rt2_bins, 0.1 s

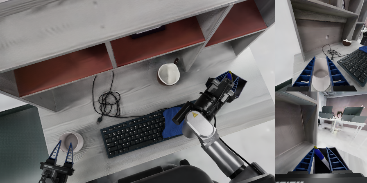R 339 -465 128, 49 -85 -20, -85 -52 10, 38. L 281 246 128, 87 -50 -4, -50 -87 0, 36. Camera 200 -18 1065, 21 -7 -98, -30 -95 0

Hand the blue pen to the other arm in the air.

0 124 125 129 123 135 127 188 128 128 128 128 128 128 164
